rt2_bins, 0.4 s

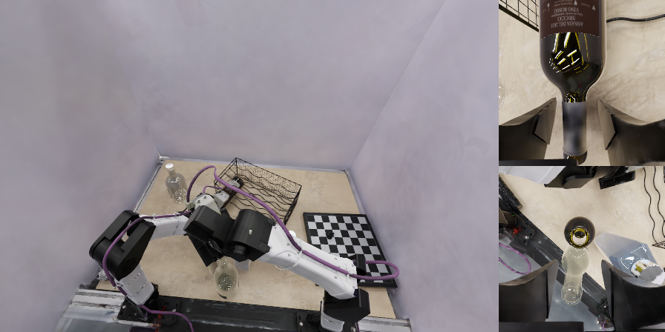R 135 70 303, 43 42 -80, 71 -71 1, 63. L 382 167 40, 72 -16 -68, -45 -85 -28, 58. Camera -94 -27 873, 70 3 -72, 8 -100 3

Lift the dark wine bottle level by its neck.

0 128 128 128 128 128 128 69 121 131 130 129 129 128 85
